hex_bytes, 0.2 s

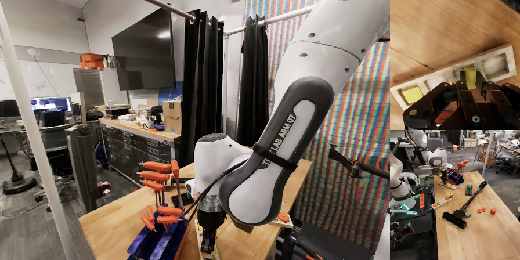R 32 446 353, 0 100 0, -24 0 -97, 16. Camera 474, -1 24 97, 100 2 0

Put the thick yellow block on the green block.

8007FE7617FF7FA808FFF
